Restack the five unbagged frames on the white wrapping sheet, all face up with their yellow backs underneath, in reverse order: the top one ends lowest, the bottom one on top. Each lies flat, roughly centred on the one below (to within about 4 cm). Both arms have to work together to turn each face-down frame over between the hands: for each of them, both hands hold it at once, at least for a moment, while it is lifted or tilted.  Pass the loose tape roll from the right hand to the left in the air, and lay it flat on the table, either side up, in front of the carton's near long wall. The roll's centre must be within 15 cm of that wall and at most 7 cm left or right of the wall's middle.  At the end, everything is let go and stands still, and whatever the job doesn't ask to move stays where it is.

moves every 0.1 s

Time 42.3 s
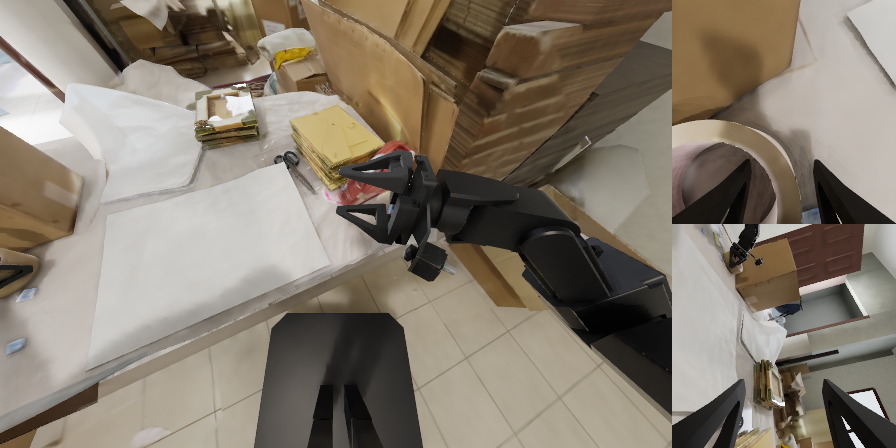C559 R502548293401500516504403526059e617576264 L331602281507580559600498491047e371533201

L499496503
L498498500
L497498500
L497499499
R500500500505499500500 L497484498
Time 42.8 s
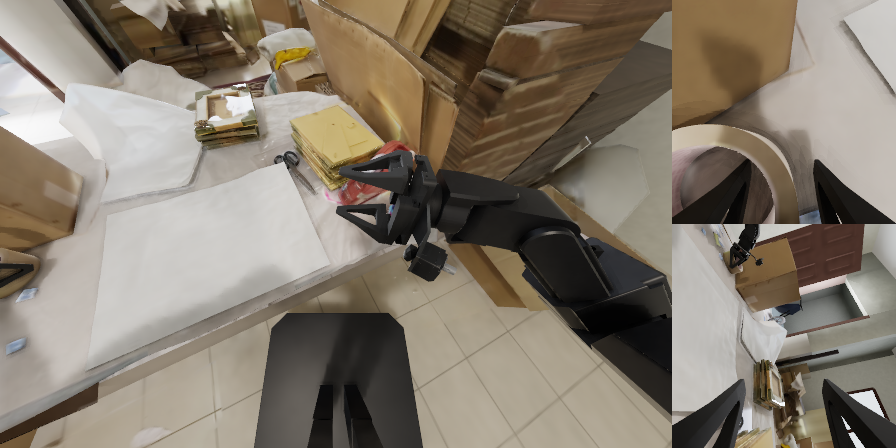C559 R502547293401500515504403523059e617576264 L331601281507580560600498491047e371533200

R500500499510498500500 L497469496
R499501498510498500500 L498459496
R498503498505498499500 L499474498
R498503497506497499500 L510479501505500501500
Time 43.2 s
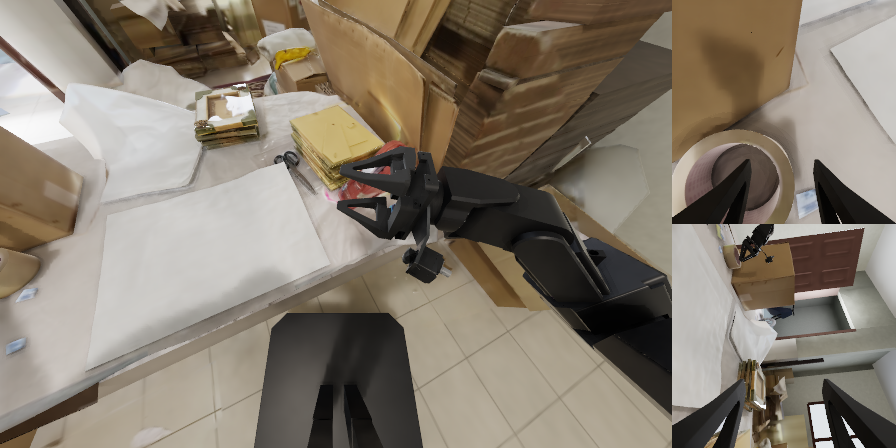C559 R502546293401497513504400508059e618576264 L331589281506579561600499491047e372531196

R499502499511497500500 L521479500507499500500
R500504500508498500500 L523479501508500499500
R499505500507498499500 L528486504509500500500
R499506501509499499500 L532487508511499500500
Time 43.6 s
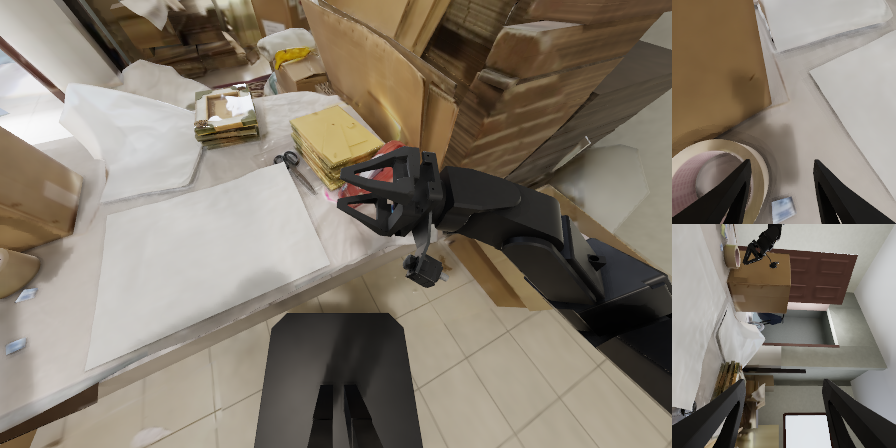C559 R502545291401495508505401491059e618575264 L340584282505571570600498494047e377536187

R499506502509499499500 L540490506513501499500
R499507502503499499500 L526493504508501501500
R499507503504499499500 L525489508508501501500e513521489
R499506502508498499500e503495502 L528487511510500502500
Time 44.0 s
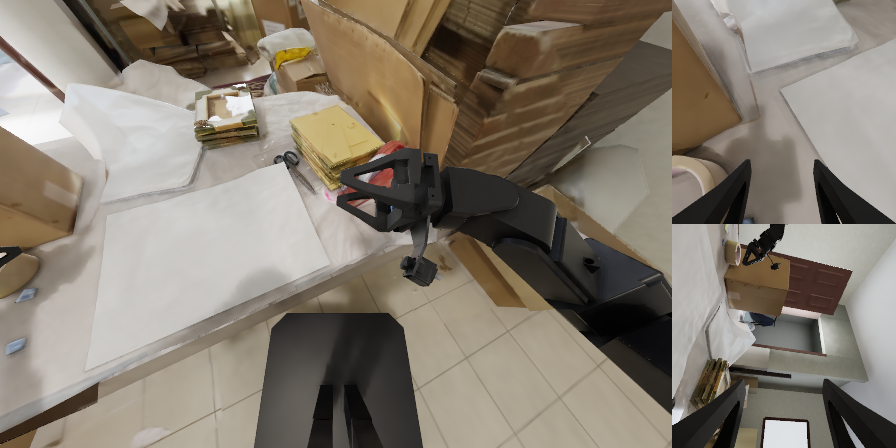C559 R502545291400493505506403478059e619575264 L351581284505562578600499494047e383544180

R499507503508498499500e503494502 L536488510512500501500
R500507504504499498500 L525493505507501501500
R499504505506500499500 L525493509505503503500
R499503504510499499500 L528493513505503504500
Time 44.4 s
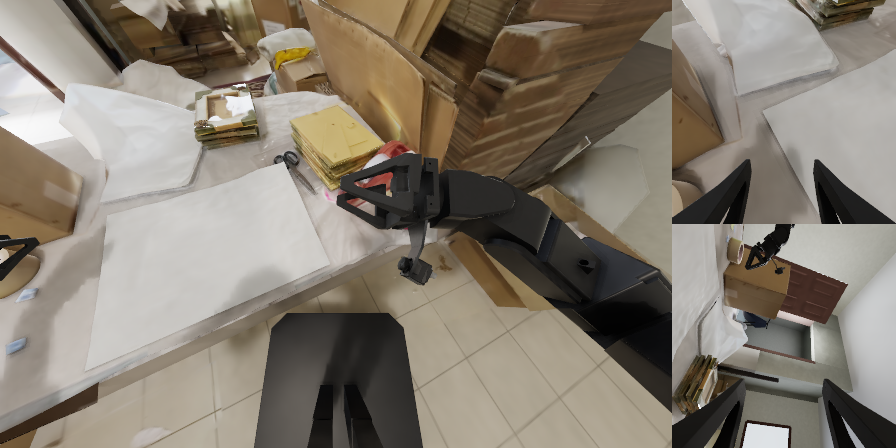C559 R502546290400493502506406466059e619574264 L361578288504553585600503493047e388552177

R499505503509498499500 L539493514507505503500
R499504505505499499500 L525497508504503502500
R499504505505499499500 L523497510502504503460
R499503504509498499500 L526496515502505506460
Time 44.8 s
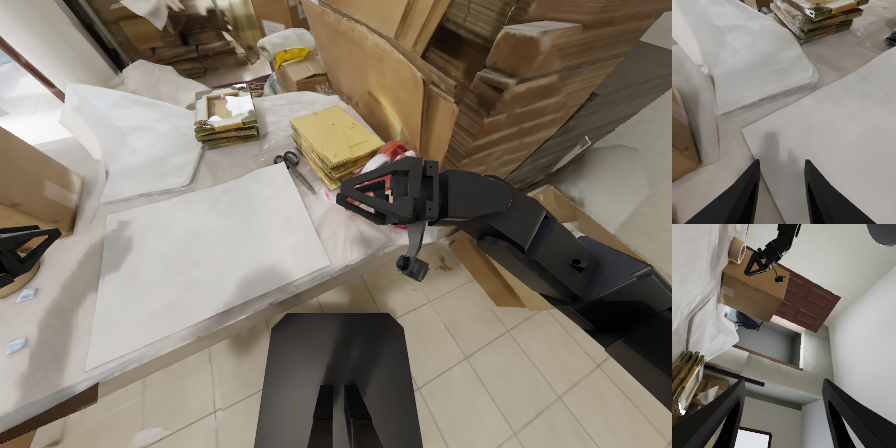C559 R502546290400493498507411454059e619574265 L372577292506549587599508489023e391557177

R499504504510499499500 L536494520503507506467
R499504505505500499500 L524495512502505503488
R499504504505499499500 L522497513500506505500
R499503503509498500500 L524498517499507508500
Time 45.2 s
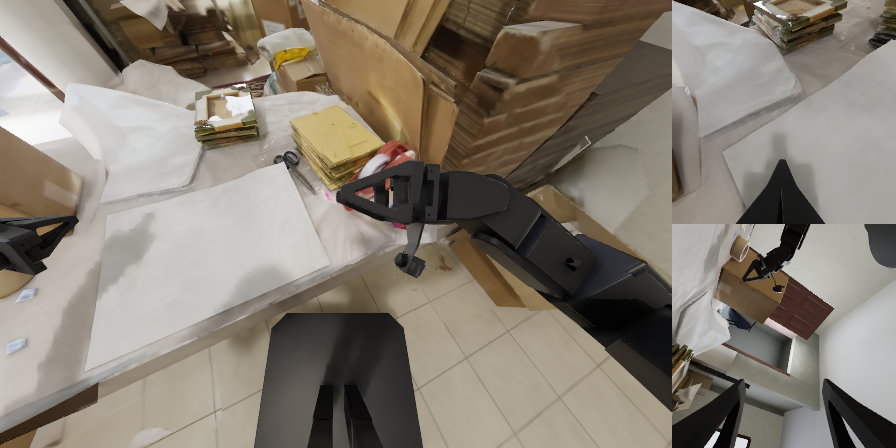C559 R502546290400493495509418443059e619573265 L381576298509547588597515482000e390559180

R499504505510498499500 L534494523500510509500
R498504506505500499500 L522492517500507507500
R498502505506500500500 L522492518500507507500
R498502502509498500500 L524495520499508509500
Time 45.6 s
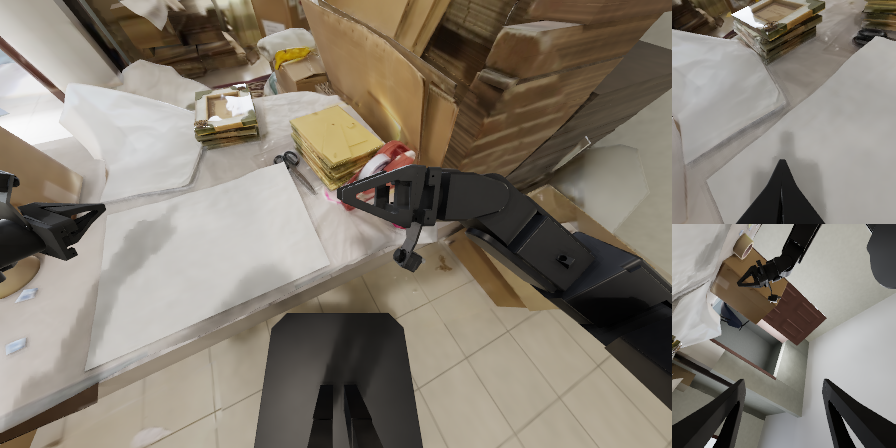C559 R503546290400494492510427433059e619573266 L391575305512549587594523474000e387559186

R498504504509498499500 L533492524499511510500
R498503506506499499500 L521493516499507508500e488495521
R498502504506499500500 L522494516499507507500e490496522
R497502503509498500500 L524496520499507509500
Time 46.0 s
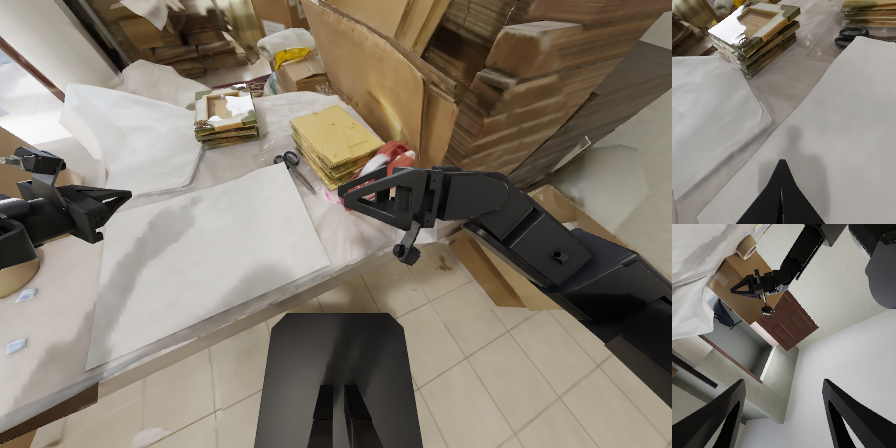C559 R503547290401496489511436424059e619572267 L401574312516551584588531465000e382559195

R497502504510498500500 L531493523500510510500
R497501505506499500500 L520492515500507507500
R497502504505499500500 L519495514499506508500
R497501503509498500500 L524497519499508510500
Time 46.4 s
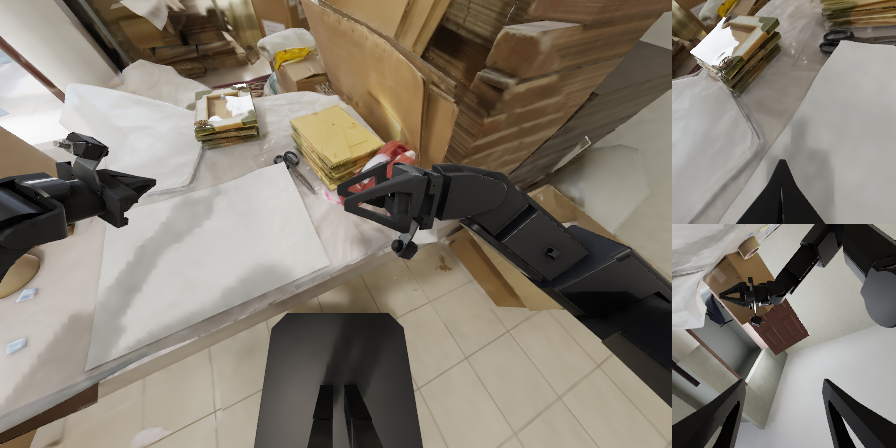C559 R503547290401497486513447416059e618572268 L410573319519553582581539456000e378557206

R497501504510498500500 L531492523500510511500
R497501505506499500500 L517494515499506508500
R498501505506499500500 L518496514499506507500
R498501504510499500500 L521497518499507509500
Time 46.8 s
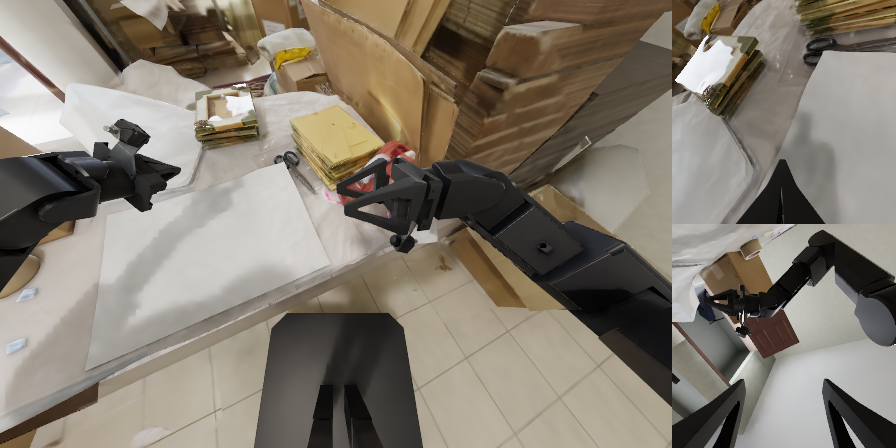C559 R503548290401499483516459410059e618572269 L421571326522556579572546447000e375555219

R497500505511499500500 L527493523500509510500
R498499505506499501500 L513495515500505507500
R498498506 L514498516500504507500
R498499506 L517502519498505509500
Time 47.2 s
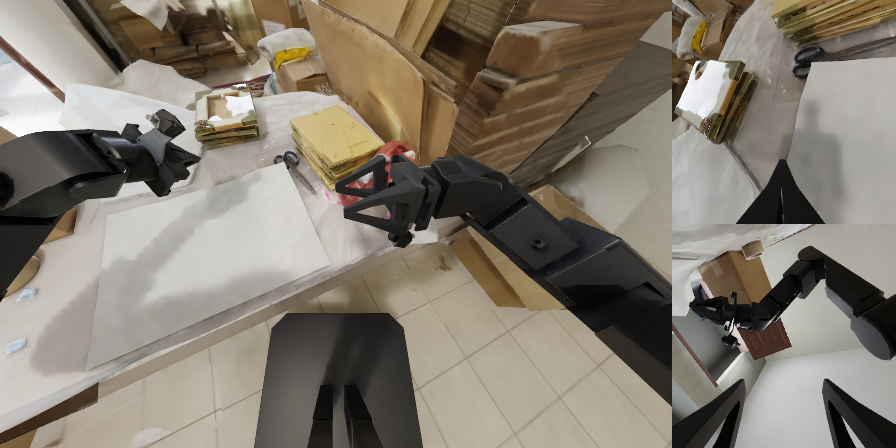C559 R503548290402501481517466408059e617572271 L430568332524559577559554440000e375555232

R498498505 L526495526499507507500
R499498504 L513499519499503505500
R499498504 L513501519499503505500
R499498504 L517503521498505509500
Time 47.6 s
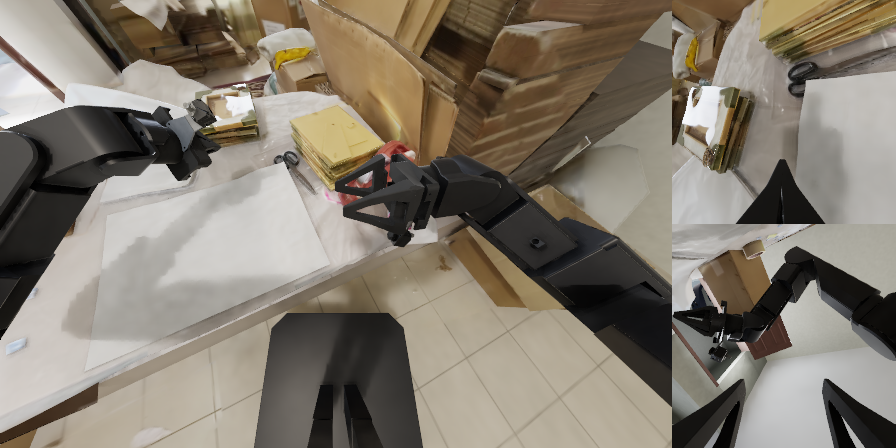C559 R502548290402500482517466408059e617572271 L439567339525562574547559434000e379558246

R499498503 L526498527499507508500
R500498501 L514499519499503504500
L513502518498502505500
L517502521498504509500
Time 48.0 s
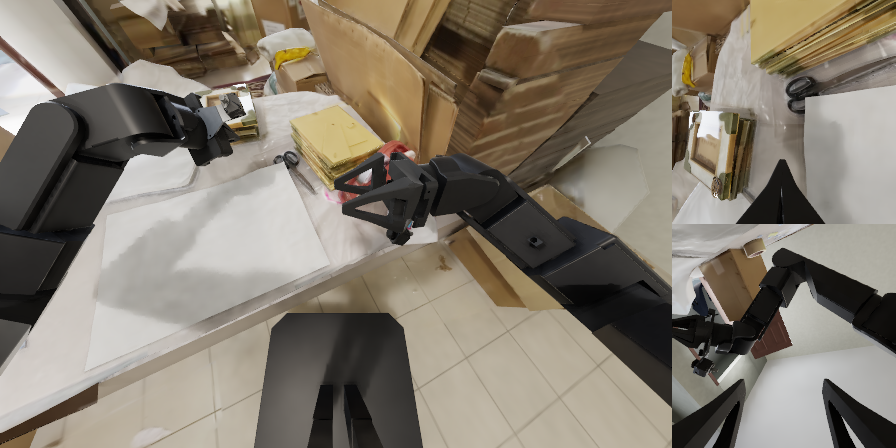C559 R502548291402500482517466408059e616572271 L448566345525565571535562430000e384559259

L528498528499507508500
L515500519499503504500
L512505519498502505500
L516507521498505509500
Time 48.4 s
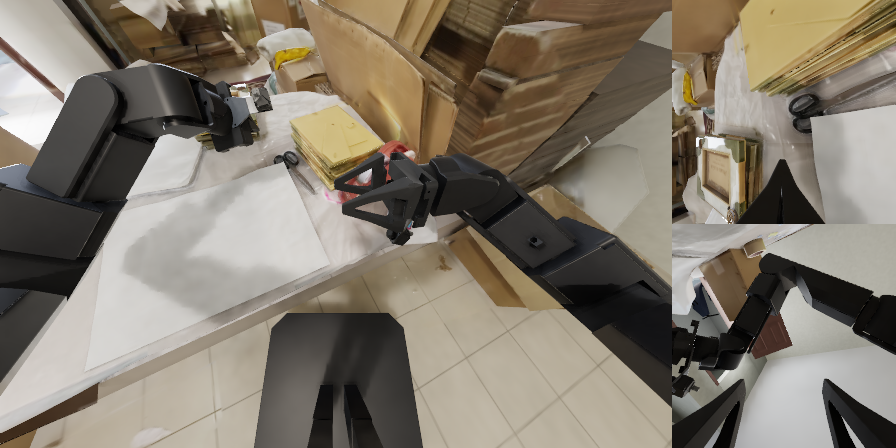C559 R502548291402500482517466408059e616572271 L457565352526568569522565427000e391558271

L528503527498507508500
L515502519499503505500
L513508518498502506500
L516512520498504509500
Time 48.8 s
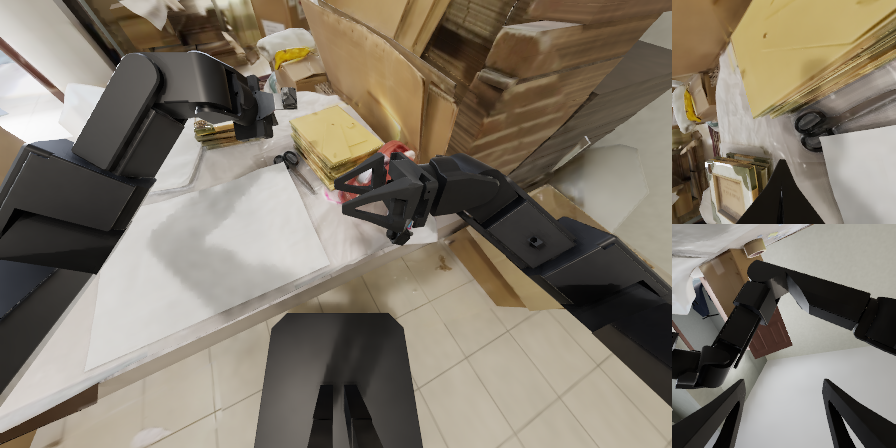C559 R502548291402500482517466408059e616572271 L466566359525571566509566426000e398556282

L528510525498506509500
L517507516498503505500
L513511516497502505500
L515515519498505508500
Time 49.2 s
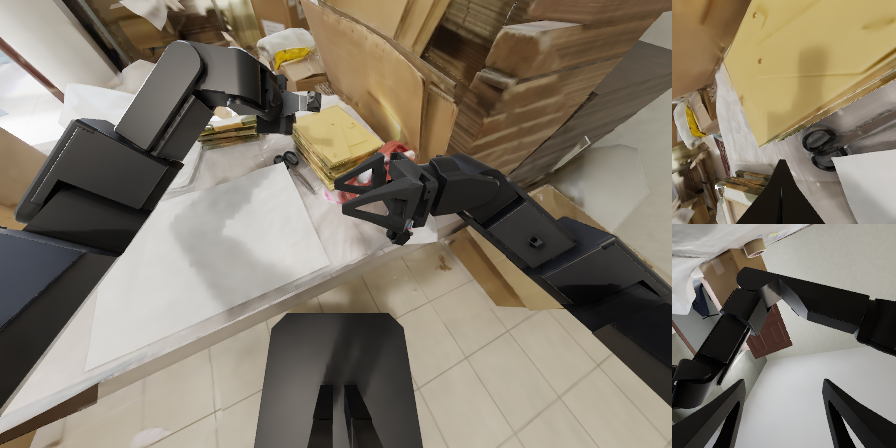C559 R502548291402500482517466408059e616572271 L476568365524573563496566425000e406554291

L525515524498506509500
L518511515498503506500
L514513516497502506500
L515516520498504509500
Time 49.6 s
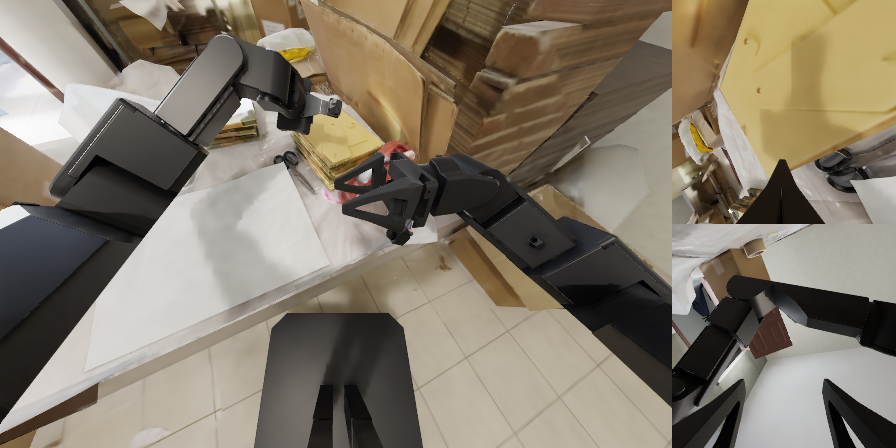C559 R502548291402500482517466408059e616572271 L485572372523576561483565426000e415551299

L522515522498505509500
L518512514498504506500
L505517511498499503500
L498520510498497502500
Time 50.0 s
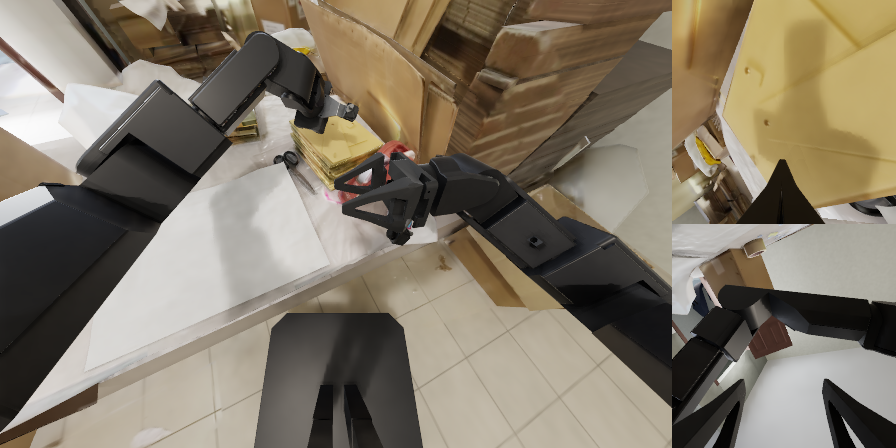C559 R502548291402500482517466408059e616572271 L493575377522578559474563427000e423547304

L500522508498498502500
L500515505
L498514503
L496515503
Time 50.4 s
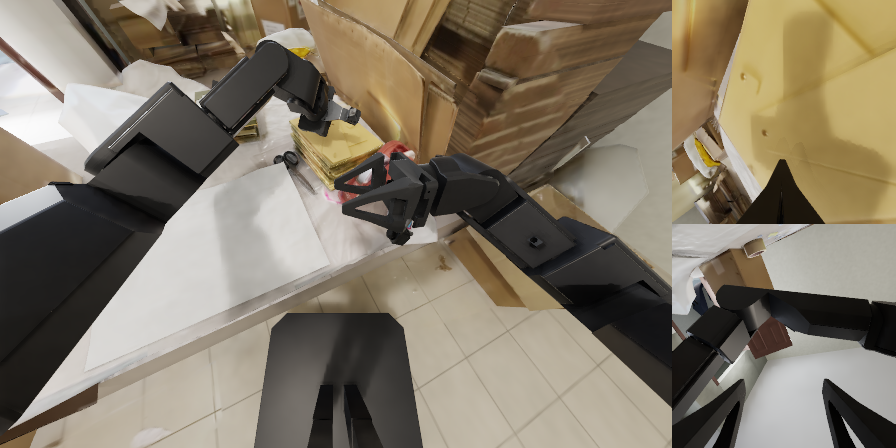C559 R502548291402500482517466408059e616572271 L494578378522577560474563427000e425547305

L496517503498498501500
L497517501498498501500
L496518501498498501500
L496518501498498501500
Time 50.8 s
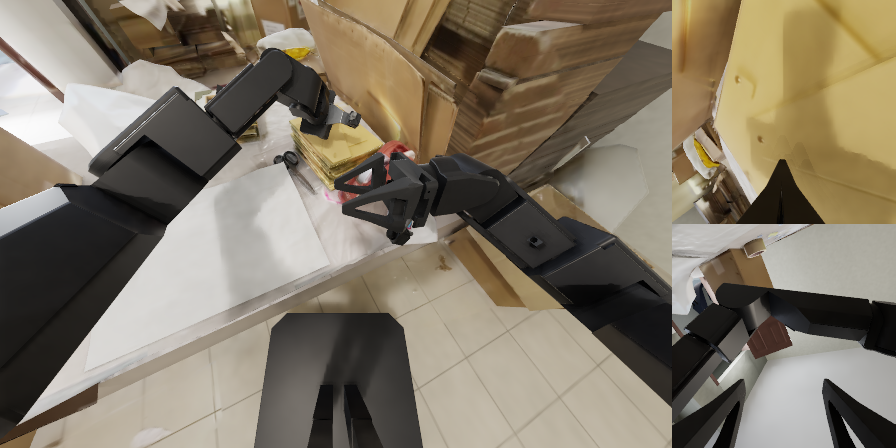C559 R502548291402500482517466408059e616572271 L495581379522577560475564427000e426548305

L495518501498498502500
L496516501498498502500
L496513500498498501500
L495511500
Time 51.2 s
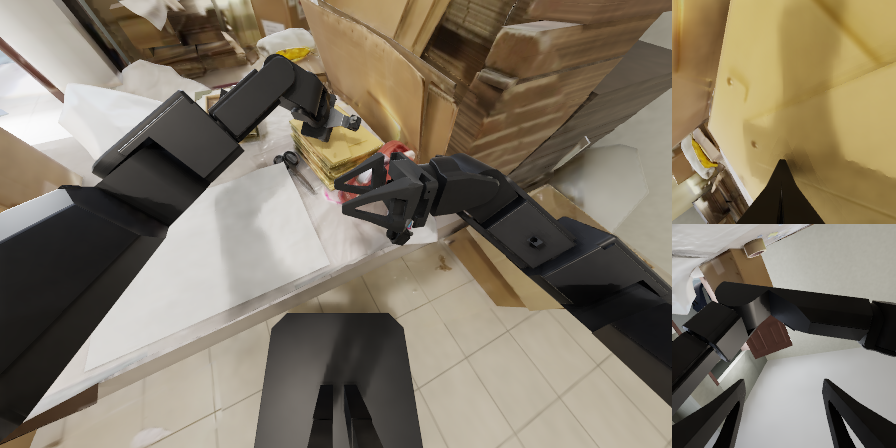C559 R502548291402500482517466408059e616572271 L495582379522577560475563427000e426549305

L494511500
L494511500
L494510500
L494510500
L495510500
L495510500
L498494502498501502500
L502477503497503502500
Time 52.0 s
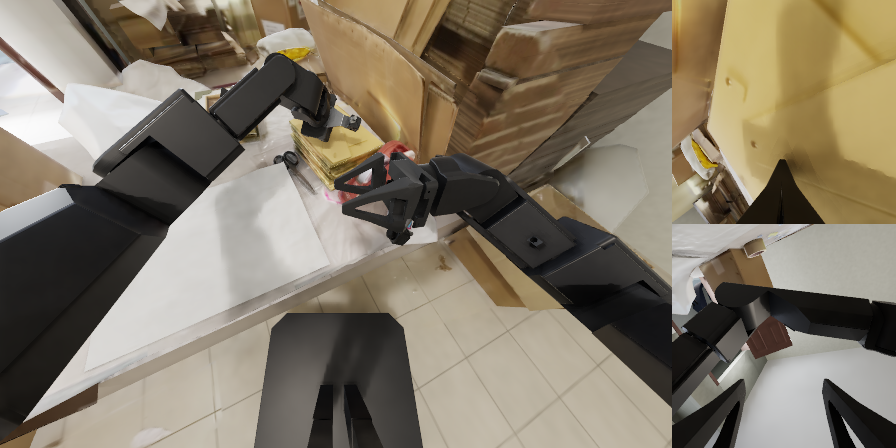C559 R502548291402500482517466408059e616572271 L495583379521579558472561426000e428547306

L514478511498510501500
L527484520500516499500
L529490522500517502500
L527495520499517503500
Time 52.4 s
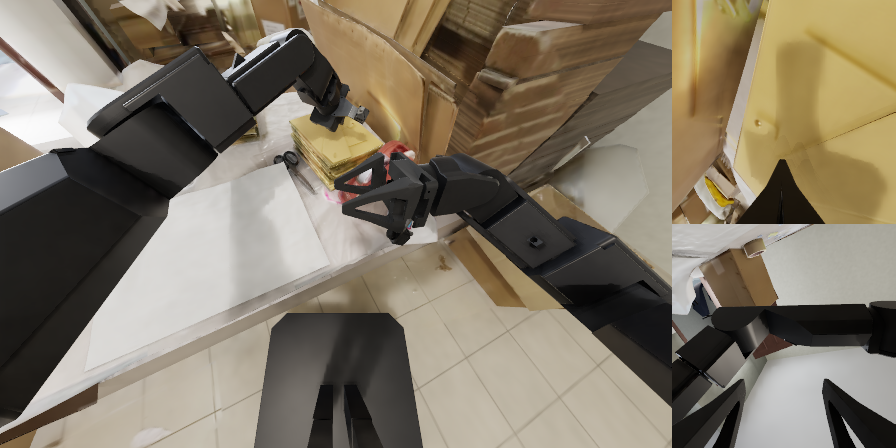C559 R502548291402500482517466408059e616572271 L506580384535580548456559433000e436535311

L525496521499516504500
L523495522499515504500
L521497520499513503500
L517501520500511503500
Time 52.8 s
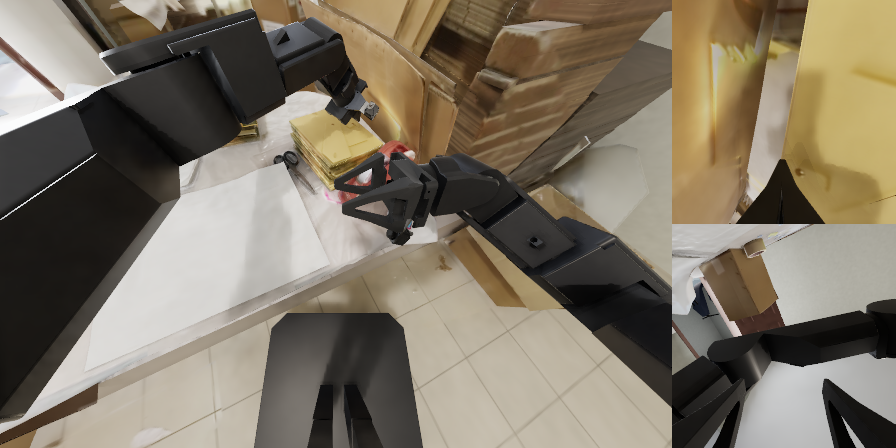C559 R502548291402500482517466408059e616572271 L518581390545582536439557445000e451523316

L506513516501505503500
L499521512501499503500
L488514502
L481510492
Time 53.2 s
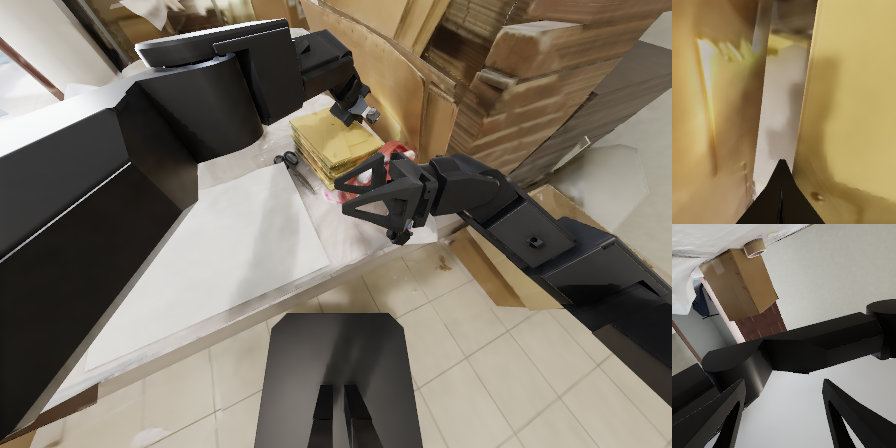C559 R502548291402500482517466408059e616572271 L519585394543582538436557449000e459522316

L480506484
L473507484497500498500
L472507484
L472507483
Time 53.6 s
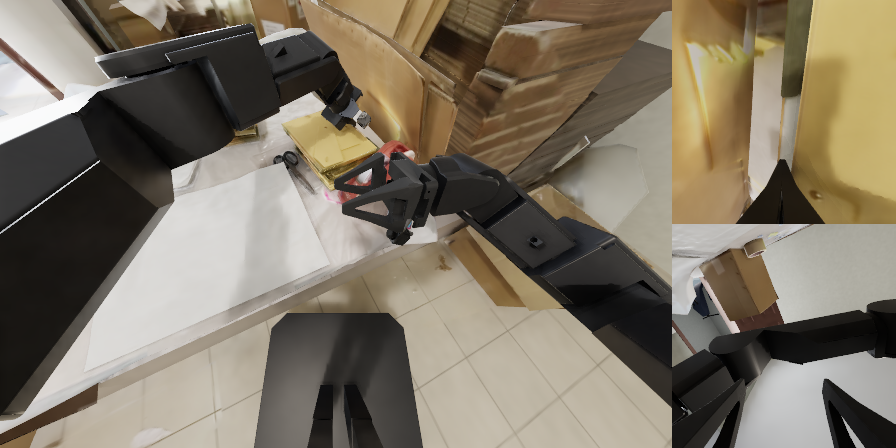C559 R502548291402500482517466408059e616572271 L513584389544582537436558449000e447524315

L479492488
L486476493
L482472491
L472473487503500499500
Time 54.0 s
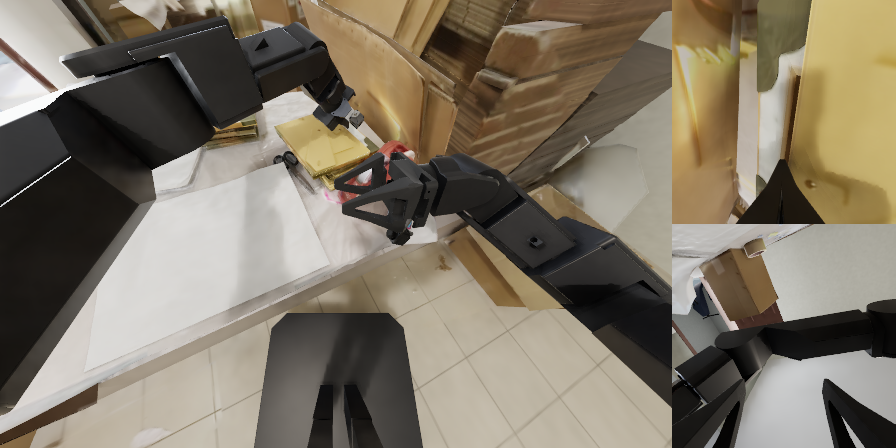C559 R502548291402500482517466408059e616572271 L507582383542584534435554446000e439524314

L470475488504500498500
L473480484506500496540
L478482479508500495540
L475487474508501495540
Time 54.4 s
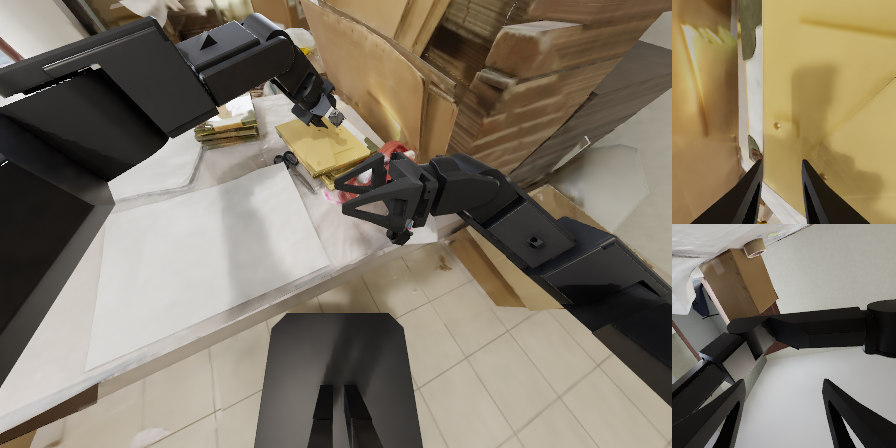C559 R502548291402500482517466408059e616572271 L495577378542580543438560450036e422526308

L471489475509500496531
L473485476510500495517
L477484476509501495507
L484488482505501497500
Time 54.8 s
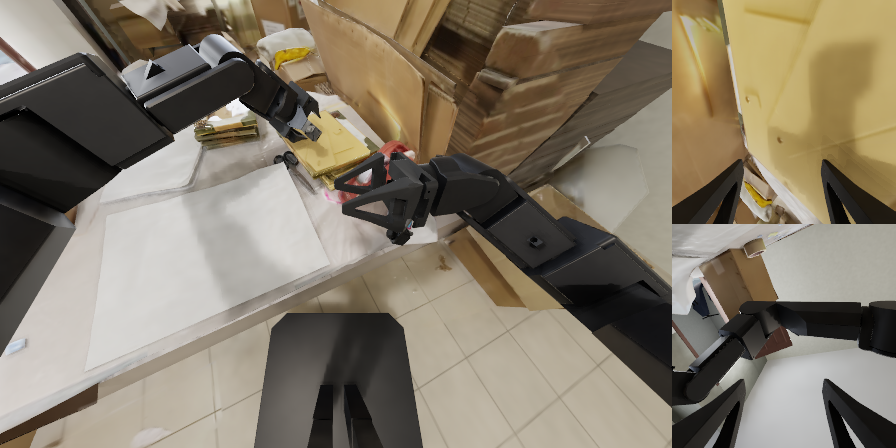C559 R502548291402500482517466408059e616572271 L484576371543573552441567455059e406532299

L488488486505501497500
L489487488506500497500
L484490487505500498500
L485490490504500498500
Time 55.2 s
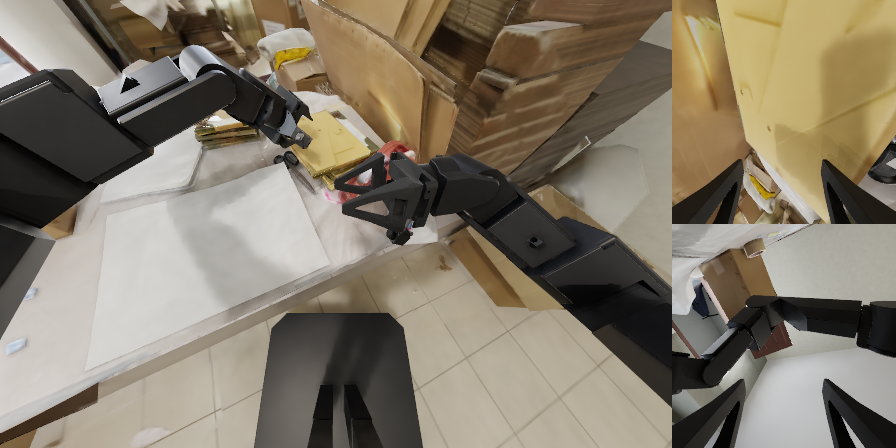C559 R502548291402500482517466408059e616572271 L480575367545569556442571459059e400533294

L489489492504500498500
L491489493504500499500
L491490494503499499500
L491490495504499499500
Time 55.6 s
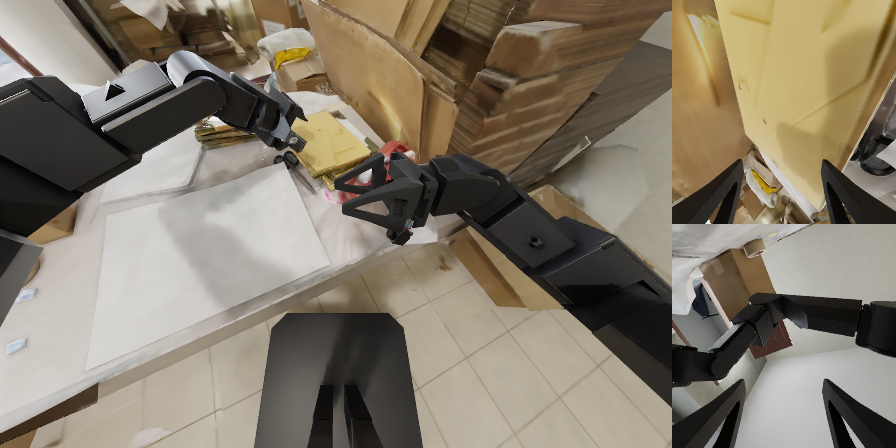C559 R502548291402500482517466408059e616572271 L477574365545567559443572461059e397534291

L491490495504500498500
L491491494503500499500
L492491497
L496490498
